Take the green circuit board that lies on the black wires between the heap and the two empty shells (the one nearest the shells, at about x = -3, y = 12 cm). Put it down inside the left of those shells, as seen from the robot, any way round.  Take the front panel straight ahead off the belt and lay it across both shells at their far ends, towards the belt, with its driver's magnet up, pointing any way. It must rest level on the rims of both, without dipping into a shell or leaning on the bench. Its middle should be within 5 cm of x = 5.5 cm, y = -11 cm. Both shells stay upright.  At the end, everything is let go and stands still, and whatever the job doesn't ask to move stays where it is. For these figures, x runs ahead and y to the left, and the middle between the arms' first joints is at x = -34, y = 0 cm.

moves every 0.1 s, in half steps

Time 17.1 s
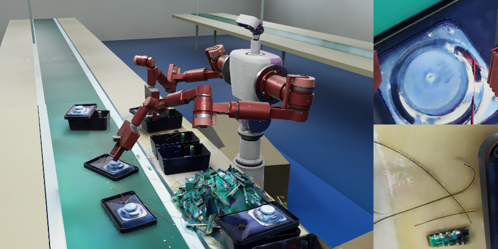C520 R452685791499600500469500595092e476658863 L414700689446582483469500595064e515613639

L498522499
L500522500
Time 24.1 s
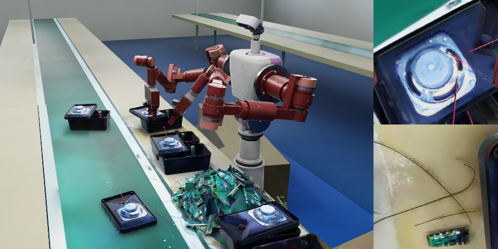C520 R452685791499600500469500595092e476658863 L482660706445582516527499596070e523601603

hold
hold
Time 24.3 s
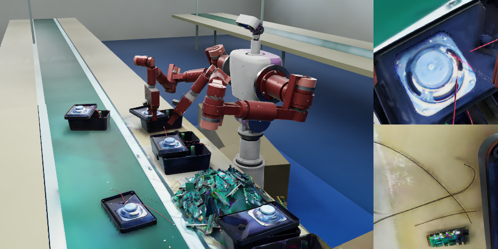C520 R452685791499600500469500595092e476658863 L482660706445582516527499596070e523601603

hold
hold
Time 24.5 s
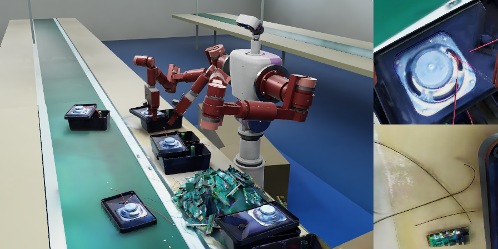C520 R452685791499600500469500595092e476658863 L482660706445582516527499596070e523601603

done
